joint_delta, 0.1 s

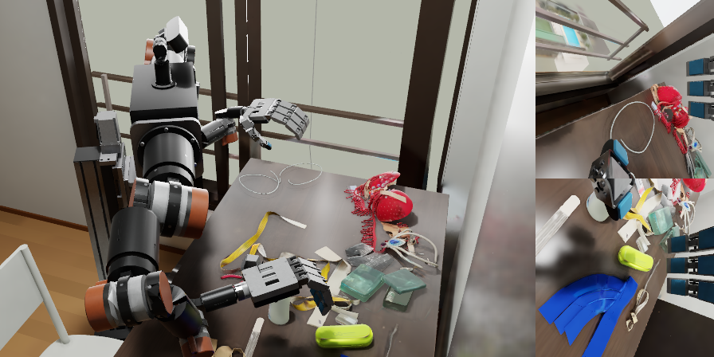R joints 72 -3 30 111 -98 -82 -25, 284 -524 185, 23 5 -97, -89 41 -19, 72, tips -100 -54 143, -121 -143 145, -93 -158 142, -66 -176 139. L joints -77 -101 -141 98 -112 -100 -63, 398 358 129, 54 -7 -84, 82 -20 54, 114, tips -104 44 145, -140 178 140, -110 193 139, -79 207 137. Camera 68 -1616 1316, 12 82 -56, 99 -14 0

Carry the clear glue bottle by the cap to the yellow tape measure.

R550512527460426588587479t500495497i511515497m510515497r509516497 L499496568546602539425488t500503499i505492502m505491502r505491502
